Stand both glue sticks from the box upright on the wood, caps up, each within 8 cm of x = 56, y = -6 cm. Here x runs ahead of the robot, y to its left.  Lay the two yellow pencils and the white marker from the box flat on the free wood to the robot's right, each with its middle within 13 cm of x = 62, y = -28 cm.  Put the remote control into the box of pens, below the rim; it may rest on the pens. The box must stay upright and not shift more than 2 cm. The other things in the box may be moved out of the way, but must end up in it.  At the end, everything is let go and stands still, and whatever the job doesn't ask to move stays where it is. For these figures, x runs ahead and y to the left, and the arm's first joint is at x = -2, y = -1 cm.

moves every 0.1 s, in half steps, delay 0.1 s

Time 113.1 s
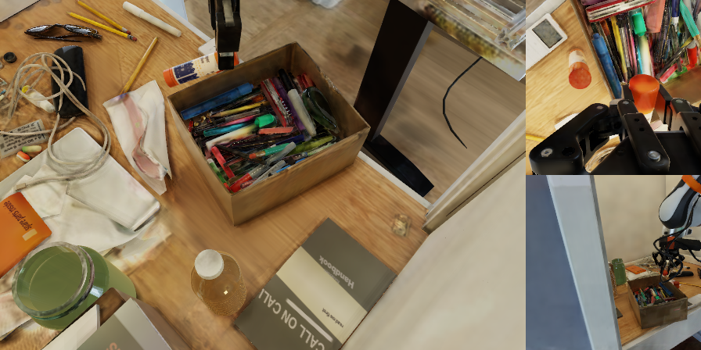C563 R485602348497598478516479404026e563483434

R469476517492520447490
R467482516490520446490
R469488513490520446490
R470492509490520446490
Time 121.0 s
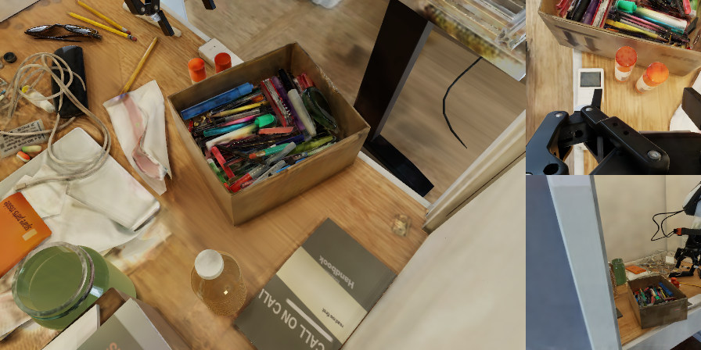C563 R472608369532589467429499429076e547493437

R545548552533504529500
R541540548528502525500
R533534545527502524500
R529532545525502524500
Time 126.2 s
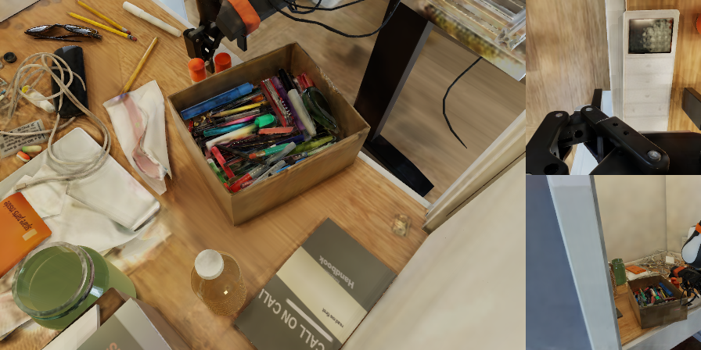C563 R481641383499600500428500430076e552494427

R498504499
R501502498
hold
hold
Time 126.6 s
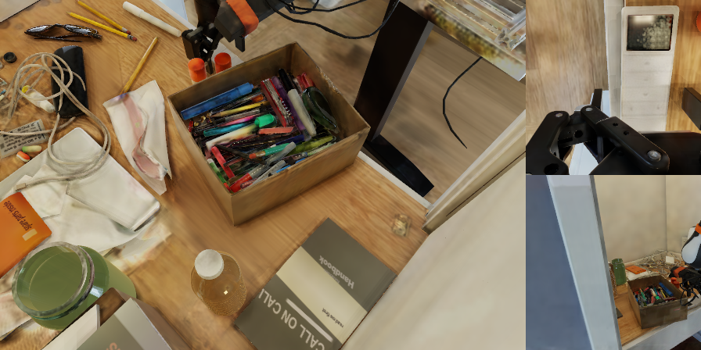C563 R480642383499600500429500430076e551494427

hold
hold
hold
R502498501500500500460
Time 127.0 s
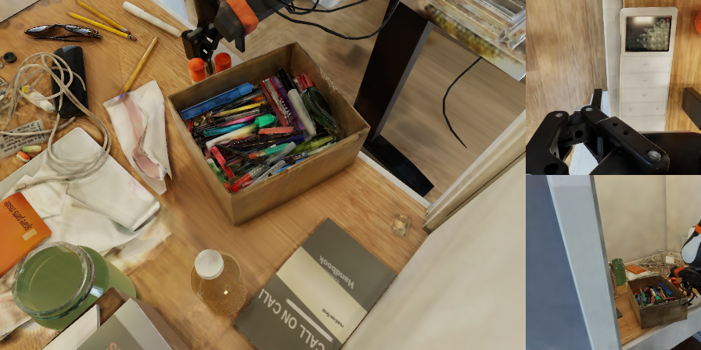C563 R480642382499600500429499430076e551494427

R502498501500500500460
R502498501500500500460
R502498501500500500460
R502498501500500500460
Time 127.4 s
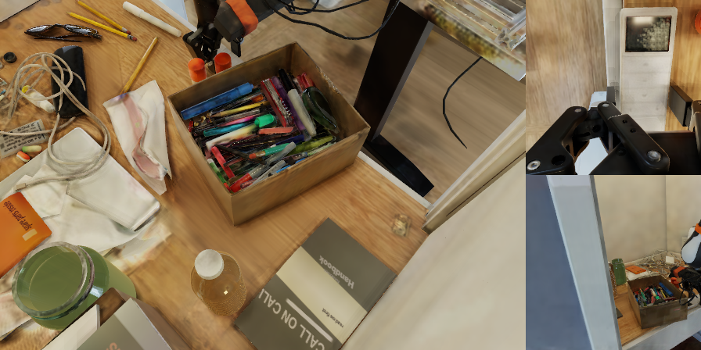C563 R480642382499600500429499430050e551494427

R502498501500500500460
R502498501500500500460
R502498501500500500460
R502498501500500500460
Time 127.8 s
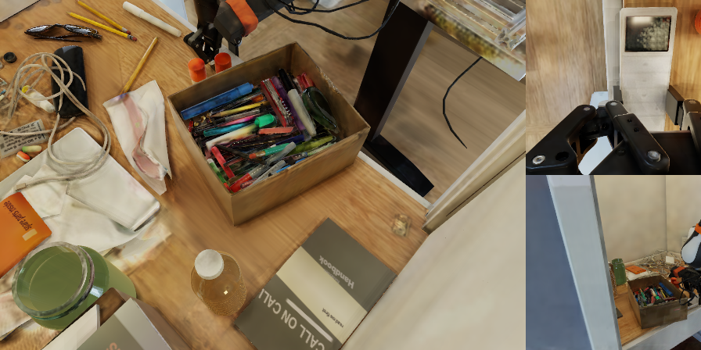C563 R480642382499600500429499430043e551494427

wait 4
R502494501
R504488502
R505478504
R507468505
R509450508
R516436513
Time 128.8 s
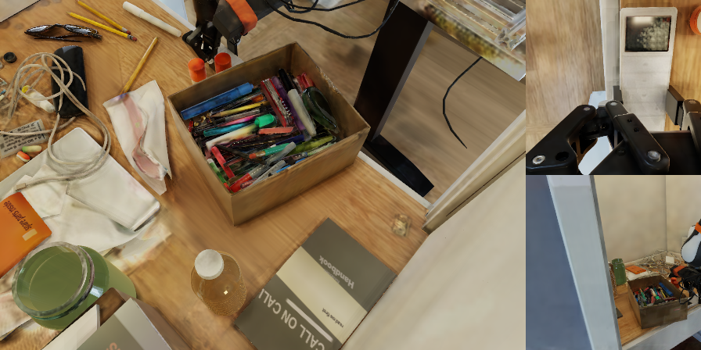C563 R480640382499600499429499430043e552493427

R523406516502498496490
R528380521503496497490
R529352514503486499490
R528336510503478499490
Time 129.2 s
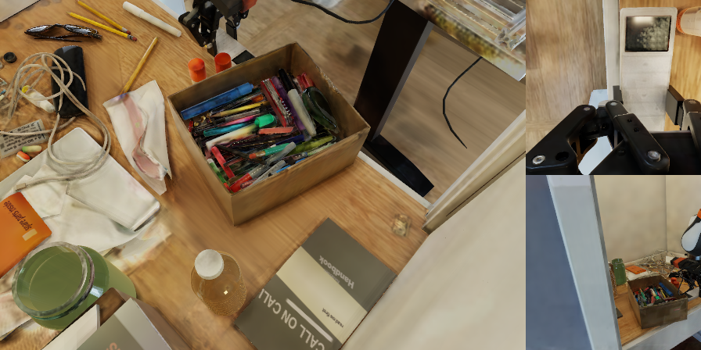C563 R480629382500600499430499429043e557488431

R528340496503464499490
R528354486503454497490
R524394469503448497490
R517430455503446497490
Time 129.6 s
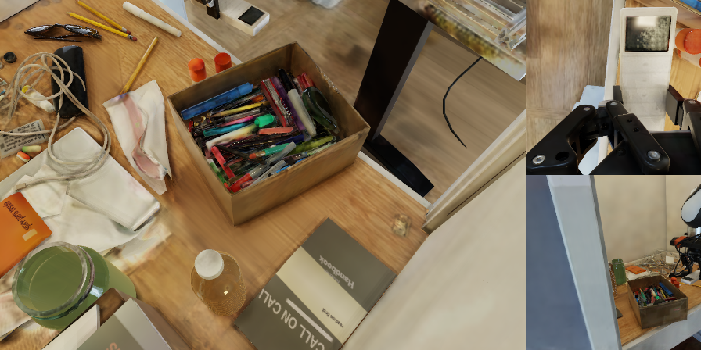C563 R484604379501600498446499416043e568480438

R511470444505444498490
R507496438505444498490
R505516432505444498490
R500528428505444498490
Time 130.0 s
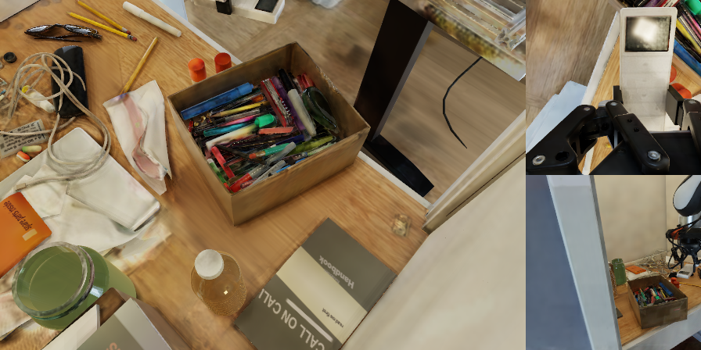C563 R488599371502600497469498405043e570479438

R494536426506444496490
R493540425506444496490
R491540424507444499490
R489540424507442499490
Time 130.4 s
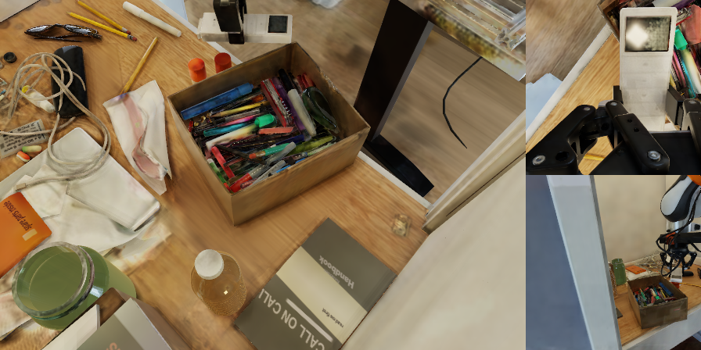C563 R490603360504600497497498400043e567482433

R490540422507442499490
R490538422507442499490
R490538422504444500490
R489540424504446500490
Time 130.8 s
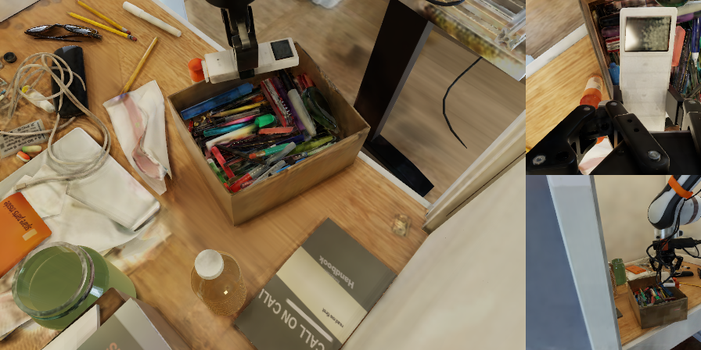C563 R492608348506600499526497404043e562487427

R487552438506456501490
R485560453506466501490
R483556469506478501490
R480552481506486502490
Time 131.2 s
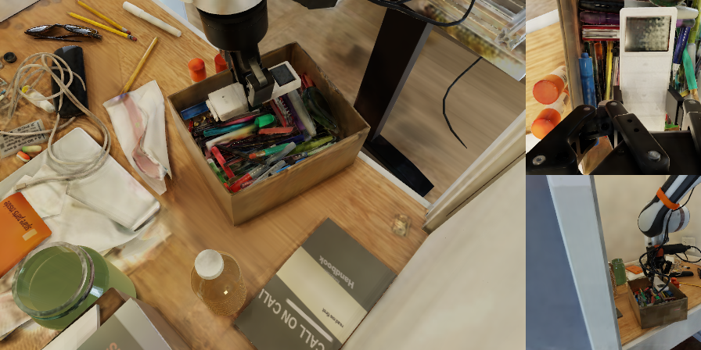C563 R494614339507600500546497411043e557493421

R477546488505492504490
R478540491504496506490
R478530491504498506490
R480526491502498505490
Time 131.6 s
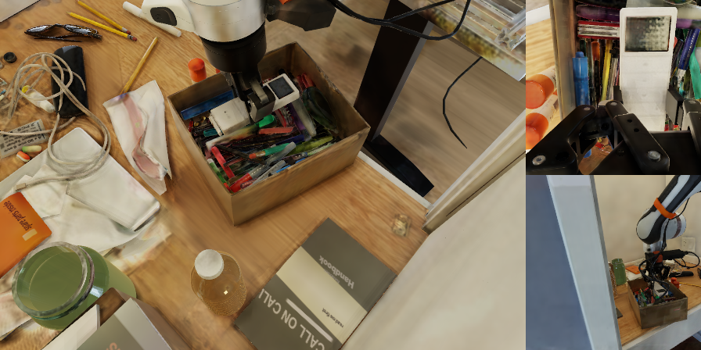C563 R494620339509600502550497413043e555496419

R478526491501498507490
R478526491501498507490
R480528491501498507490
R479528493501498507490
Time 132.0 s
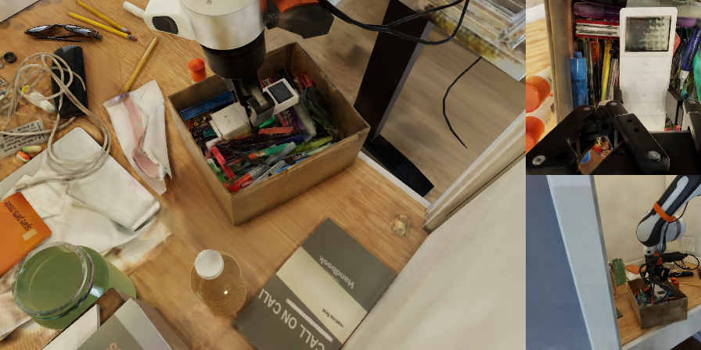C563 R494622338509600502550497413043e554497418

R479526493501498507490
R479524493501498507490
R479518493503498508490
R478514495503498508490
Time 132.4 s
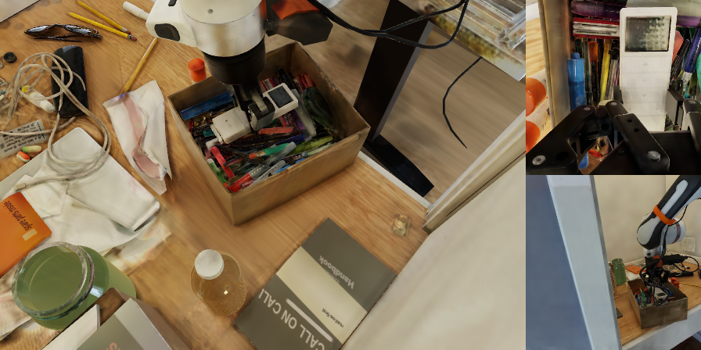C563 R494624338509600502550497413043e553498417

R479512493503500508490
R479510493501500507490
R479510493501500507490
R483510495502500505490
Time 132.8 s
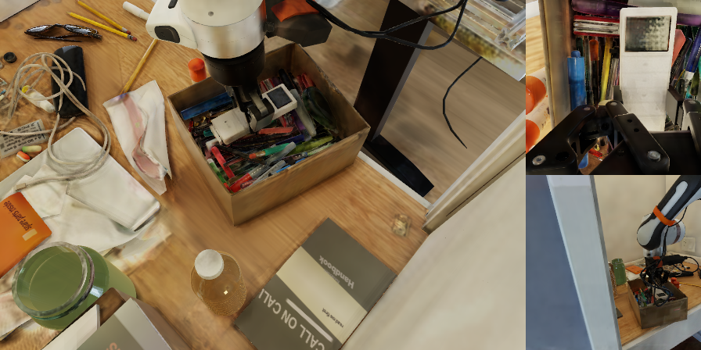C563 R493625338508600502551498414043e553499417

R486508496
R493506497
R496502498
hold
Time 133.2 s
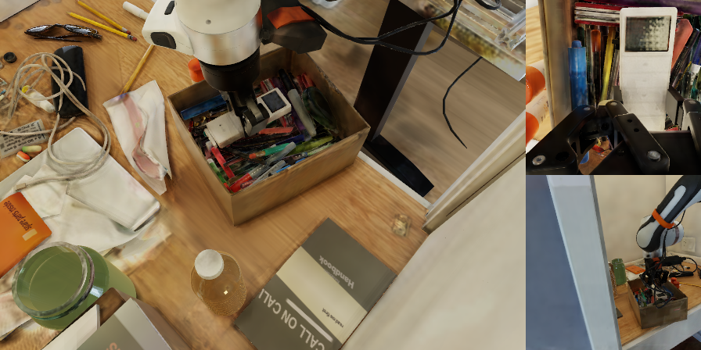C563 R491626337506600503551499414043e552500416

hold
hold
hold
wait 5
R501498503500500500514
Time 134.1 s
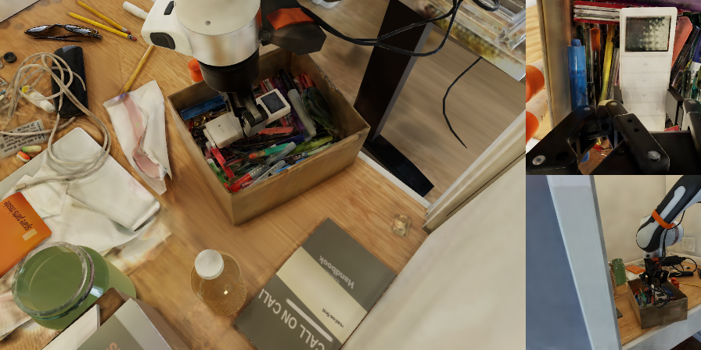C563 R491626337506600503550499414043e552500416

R501498503500500500513
R501498503500500500513
R501498503500500500507
hold
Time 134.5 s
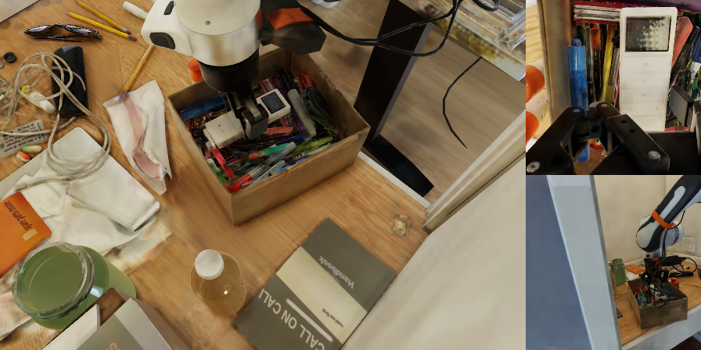C563 R491626337506600503550499414056e552500416

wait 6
R504494502
R504488502
R504478502
R503468503
R505452504
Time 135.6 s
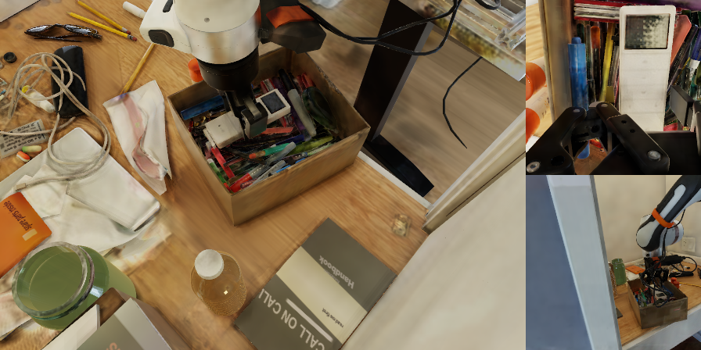C563 R490625337505600502550499414056e553500416

R508438506
R516408513
R522382516
R529370519
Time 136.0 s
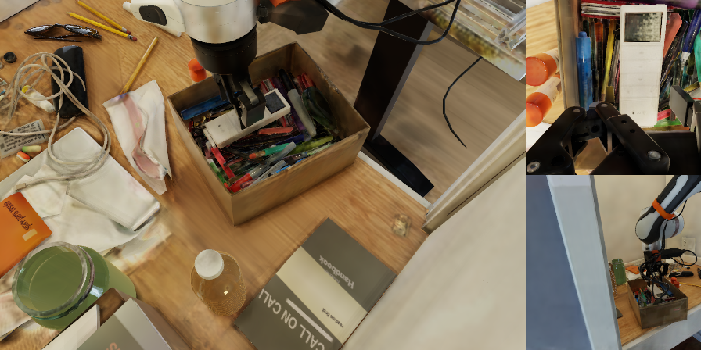C563 R490616337504600502550500414056e555496418

R537366520
R537408516501500494500
R534450512499500493500
R528488510499500491500
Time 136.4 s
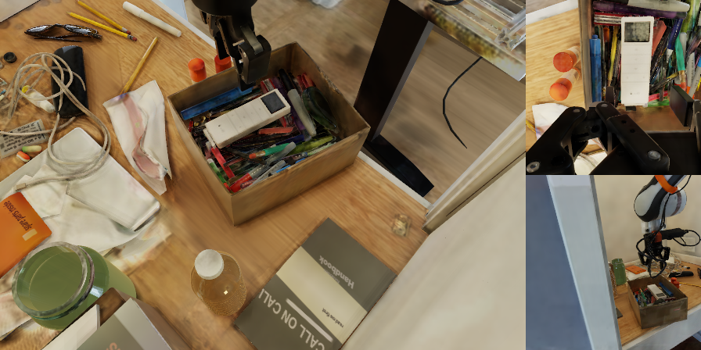C563 R491597339502600503550501413056e561489423

R524506506499500491500
R521510502499500491500
R517506501499500493500
R513502499
